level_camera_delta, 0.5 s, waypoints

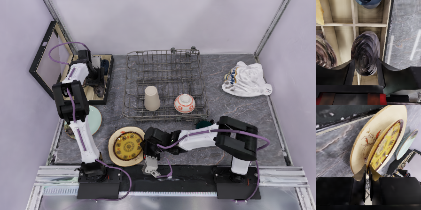R -106 909 302, -66 75 0, -75 -66 5, 5. L -367 897 652, 1 92 40, 100 0 -3, 47. Camera 950, -3 87 50, 100 4 0

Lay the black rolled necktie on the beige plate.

R530360510482530521495 L500497498500500500453
